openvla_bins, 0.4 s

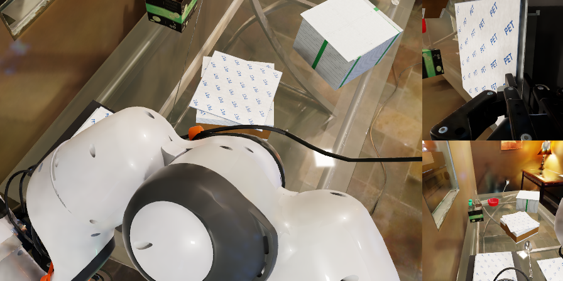R -286 96 790, 38 -41 83, -31 79 54, 14. Camera 801, 6 -45 -89

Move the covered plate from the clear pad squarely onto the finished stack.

128 127 128 128 128 128 34
